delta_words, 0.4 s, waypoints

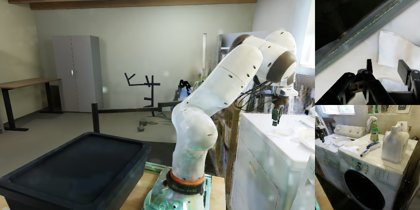R 667 373 1010, 0 100 0, 69 0 72, 44. Camera 457, 0 26 97, 100 0 0

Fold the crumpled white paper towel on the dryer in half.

R left 2 down 76 tipaway 0 open 1
